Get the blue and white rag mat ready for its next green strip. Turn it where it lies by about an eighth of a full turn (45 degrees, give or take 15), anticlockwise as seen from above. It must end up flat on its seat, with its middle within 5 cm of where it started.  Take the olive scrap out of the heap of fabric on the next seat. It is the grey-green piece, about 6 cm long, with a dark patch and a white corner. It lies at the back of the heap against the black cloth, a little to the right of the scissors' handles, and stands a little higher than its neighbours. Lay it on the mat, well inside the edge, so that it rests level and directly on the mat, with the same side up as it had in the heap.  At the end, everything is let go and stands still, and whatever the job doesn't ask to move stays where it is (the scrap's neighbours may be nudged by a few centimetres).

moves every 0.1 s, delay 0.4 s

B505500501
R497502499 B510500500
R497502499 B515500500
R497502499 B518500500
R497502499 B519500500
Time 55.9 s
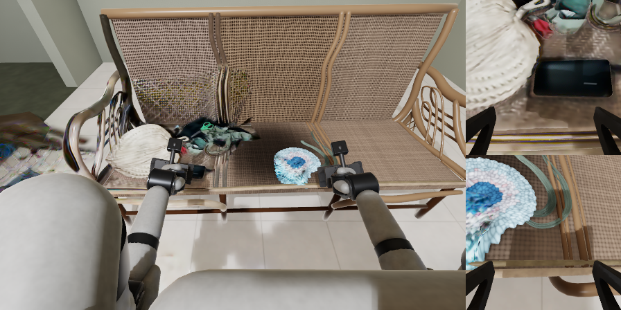C546 R583658384515565574598478499089e569605267 L441657388489565575598522496089e449605270

R497502499 B519500500
R498501499 B520500500
B520500500
B520500500
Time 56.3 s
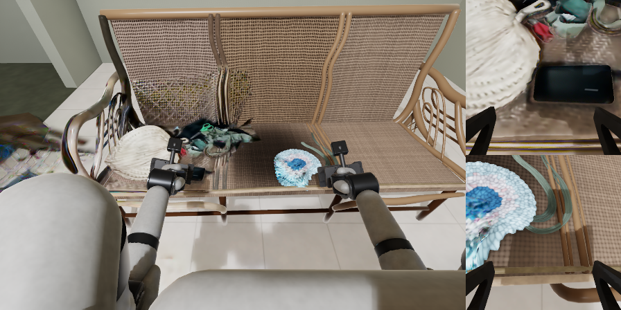C545 R588653380515565574598478499089e574600263 L446652384489565575598522496089e454599266

B520500500
B519500500
B519500500
B519500500
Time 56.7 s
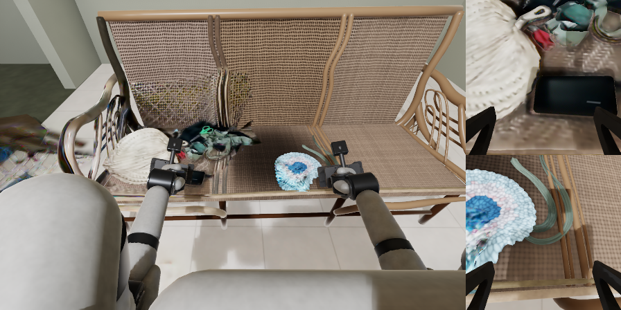C545 R584652385516565574598478499089e570599268 L442651390489565575597522495089e450599272

B519500500
B520500500
B520500500
B520500500
